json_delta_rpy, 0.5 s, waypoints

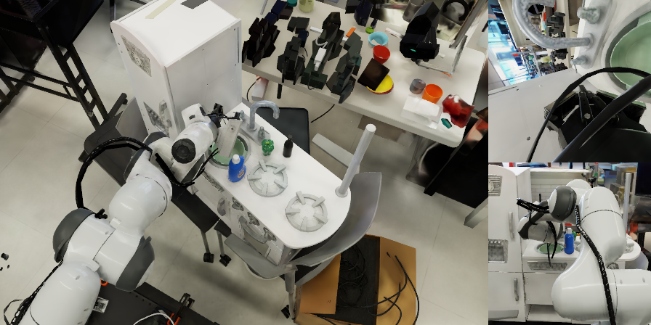R 914 96 348, 81 20 -55, -56 1 -83, 1. Camera 220 -415 1434, 45 27 -85, 51 -86 0

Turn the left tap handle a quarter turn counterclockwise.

{"arm": {"position": {"x": 2.0, "y": -2.7, "z": 2.3}, "rotation": {"roll": 0.0, "pitch": -1.0, "yaw": -0.3}}}
